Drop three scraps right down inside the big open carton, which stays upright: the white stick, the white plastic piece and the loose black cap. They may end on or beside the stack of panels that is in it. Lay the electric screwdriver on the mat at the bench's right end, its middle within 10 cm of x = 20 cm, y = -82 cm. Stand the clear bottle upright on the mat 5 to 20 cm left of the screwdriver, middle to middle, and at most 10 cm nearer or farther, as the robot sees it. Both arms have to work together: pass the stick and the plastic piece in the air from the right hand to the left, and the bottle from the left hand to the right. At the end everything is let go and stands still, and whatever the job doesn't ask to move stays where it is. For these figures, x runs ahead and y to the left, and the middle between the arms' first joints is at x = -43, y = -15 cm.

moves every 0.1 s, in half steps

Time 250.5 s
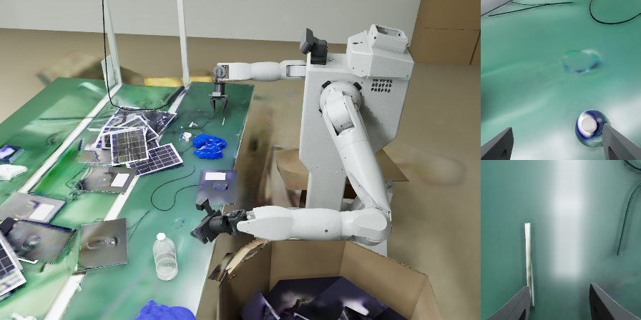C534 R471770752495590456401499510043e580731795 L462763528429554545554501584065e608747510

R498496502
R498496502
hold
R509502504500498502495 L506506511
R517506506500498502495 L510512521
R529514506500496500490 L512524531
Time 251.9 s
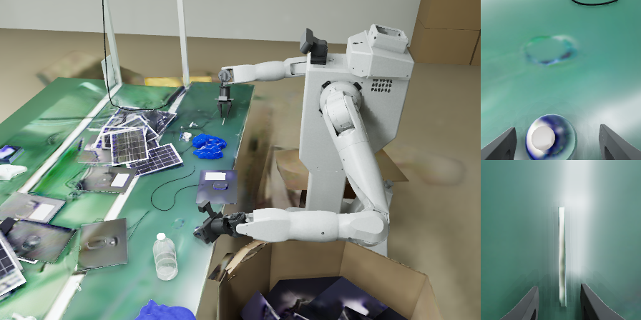C534 R479776754497590457400500506030e587728798 L462775539430554547555499584061e609752514

R500504502 L495508497
Re501488506 L499502496498498502460
Re501488506 L499502496498498502460
R499496504 L500502498500500500460
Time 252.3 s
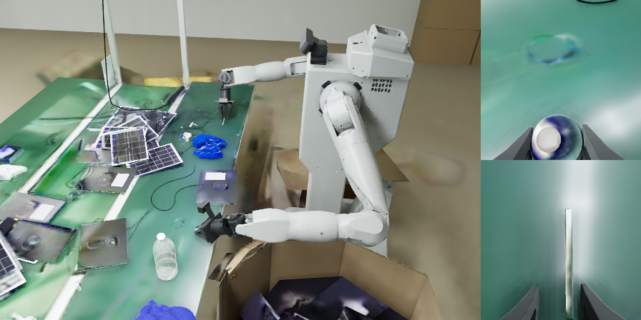C534 R479778753498590456400501506030e587727799 L461776539430554546555500584035e609752514

R495492505 L498500498500500500466
L498500498500500500466
L500502498500500500466
hold
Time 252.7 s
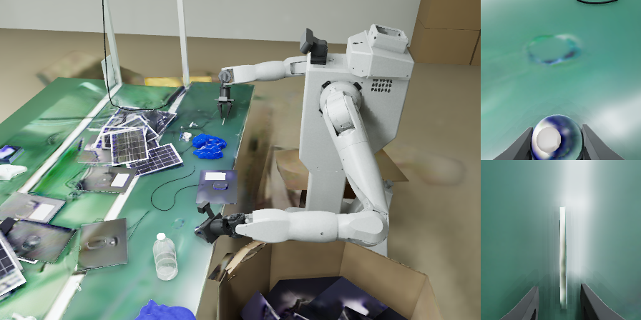C534 R479777754497590456400500507030e587727799 L461776539429554546555500584035e609752514

hold
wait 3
R500502498 L504482499500500500507
R499502496 L510464500
R497502493 L531450488500496500500
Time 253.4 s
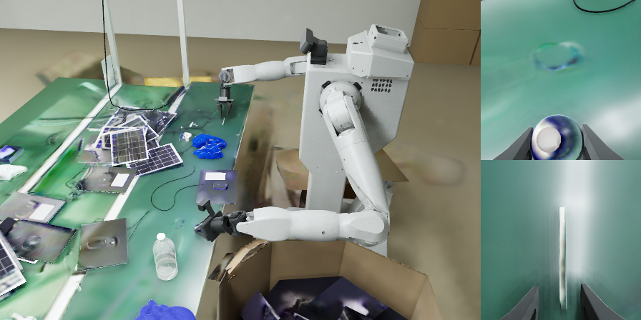C534 R479777754497590456400500507030e587727799 L462770537428553545554502584035e611752514

R495502493 L551448480502494500500
R495504495 L573462465503488503500
R497508495 L587480456504484501500
R499510494 L605498443506480501500
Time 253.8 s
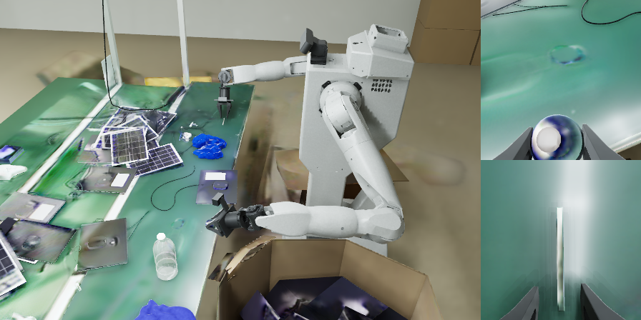C534 R478777754497590456400500507030e586727799 L475760529422550538546503589035e624752518

R501510496e500494502 L611502434505478503500
R500510498e499492504 L616508427505476505500e606540595
R498504500 L621512424505474505500e595546609
R498502500 L624516421507472508500e589548620
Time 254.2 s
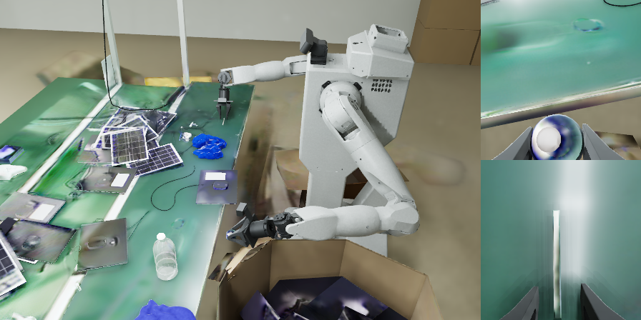C534 R478778753497590456400500507030e586726799 L493760516417547529533502594035e641756531

R500506500 L636520413507470508500e587542625
R500506498500498500495 L646534403505468507500e584538631
R500504498500498500495 L654550403503468505500e575534635
R500504498500500500494 L659558402503466505500e565532633
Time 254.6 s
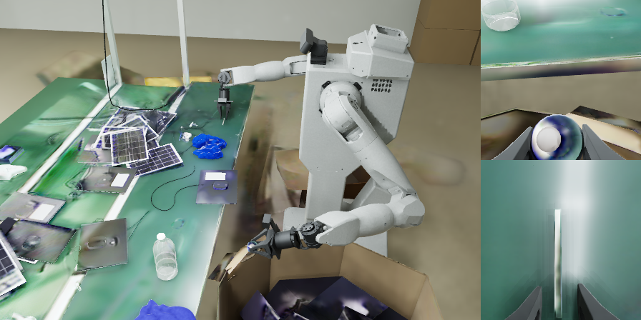C534 R478778753497590456400500506025e586726799 L512763503411542517520502598035e651762548

R500504498500500500494 L661564400503466503500e552530628
R500504500500500500494 L646562411503470503500e535528612
R500504500500500500494 L627556423503474503500e518526594
R502504500500500500494 L582540452504482501500e500524566
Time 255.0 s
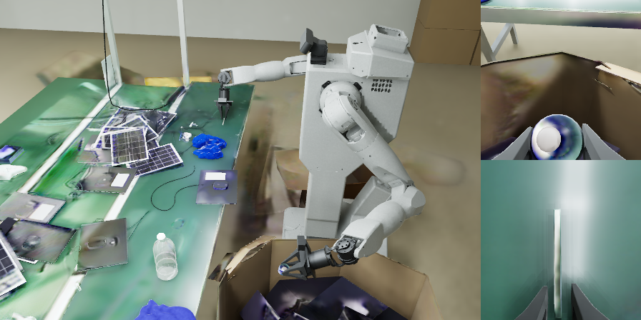C534 R478778753497590456400500506016e586726799 L537773486409541501502501600035e657766565

R500502500500500500494 L539522480504490501500
R500502500500500500495 L504502499502498502520
R500502500500500500495e501490504 L498496502500500502520
R500502500500500500495e501490504 L500496500500500500512
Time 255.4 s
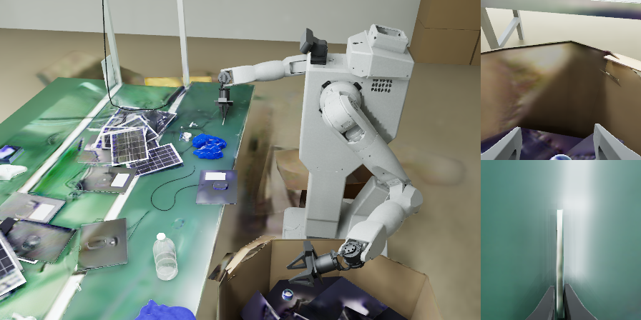C534 R478778753498589455400500506006e586725799 L540775485409541499499500600053e657768569

R498502502502500502495
Le493506503
Le493506505
hold
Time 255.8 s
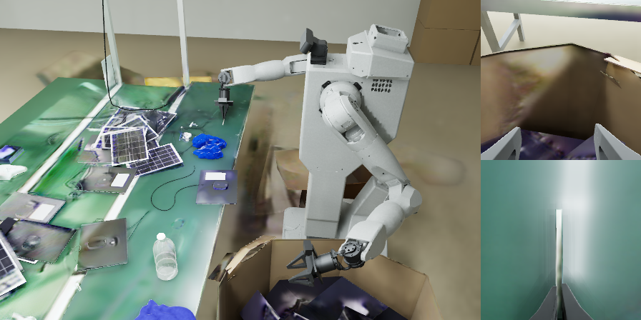C534 R478778753497590456400500506004e586725799 L540773484409540499499501600054e656768569

R500502500500500500507
hold
hold
hold
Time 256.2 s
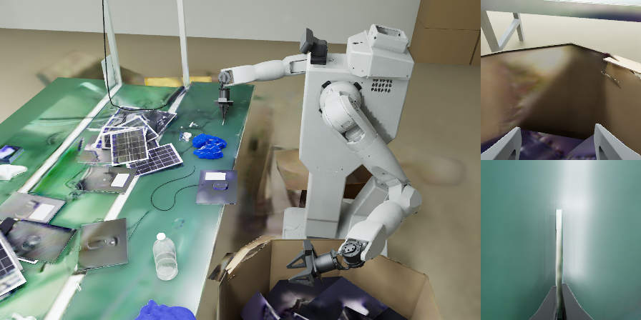C534 R478778753497590456400499506004e586725800 L540774485409541499499500600054e656769569

hold
hold
hold
hold
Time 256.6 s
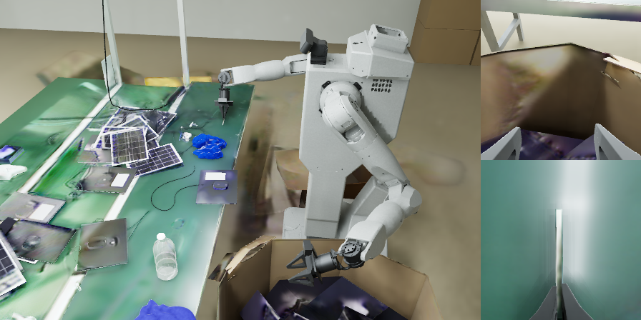C534 R478778753497590456400499506004e586725800 L540774485409541499500500600054e656769569

hold
hold
hold
R500484500 L487490522500508502500
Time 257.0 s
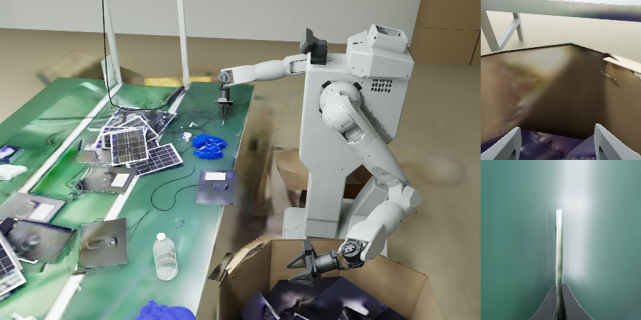C534 R478778753497590456400499506004e586725800 L539773485409541500500500600054e656769569

R500468500 L475478542500516502500
R499446485 L456460572499526504495
R499428469494498499500 L444446590501534504495e476512480
R495422446490496500500 L437438599501538504494e467514472
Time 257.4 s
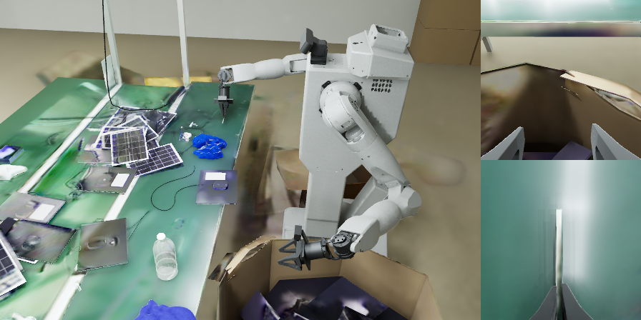C534 R478772750497589455400500506004e584724799 L531766501410539519520499598049e654769566

R493424431487498501500 L432438594499536506500
R494438405486496499500 L432440598499536504494
R495446384482494498500 L436440597499536504495
R492450376480492500500 L438440597499536504494e452508449
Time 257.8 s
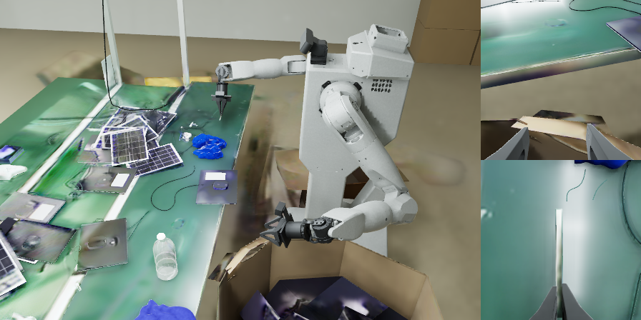C534 R475762732497585447400500505004e579726797 L519755521417537541544499590041e648770558

R492450376480492500500 L436440599501538504495e442510446
R490448379482494500500 L433442600501536506494
R488444379482494500500 L436448599501536506500
R490446377479494502500 L437454601501538504500
